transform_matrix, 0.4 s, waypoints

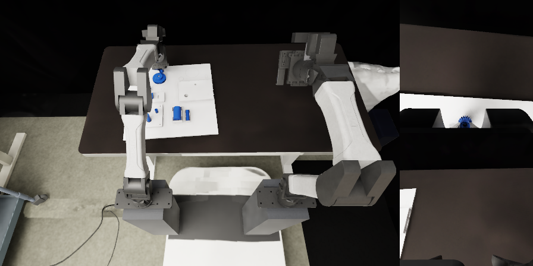R 335 -250 237, 77 1 -64, 0 -100 -1, 72. L 579 229 40, 61 8 -79, 12 -99 -1, 13. Camera -192 38 848, 47 1 -88, 0 -100 -2
right matrix: 0.643 0.001 0.766 0.335 -0.010 -1.000 0.010 -0.250 0.766 -0.014 -0.643 0.237; gripper: 0.072
left matrix: 0.782 0.121 0.612 0.579 0.092 -0.993 0.079 0.229 0.617 -0.006 -0.787 0.040; gripper: 0.013

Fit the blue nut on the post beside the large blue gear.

right matrix: 0.644 0.003 0.765 0.335 -0.009 -1.000 0.011 -0.250 0.765 -0.014 -0.644 0.236; gripper: 0.073
left matrix: 0.819 0.120 0.561 0.581 0.096 -0.993 0.072 0.230 0.565 -0.005 -0.825 0.030; gripper: 0.000
